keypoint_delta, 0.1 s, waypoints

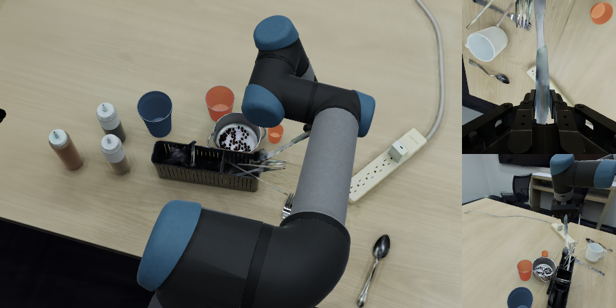R 186 1121 555, 38 91 -19, 0 21 98, 18. Camera 1360, 0 92 40, 100 0 0

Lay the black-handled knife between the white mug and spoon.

R520475504500504519500496485
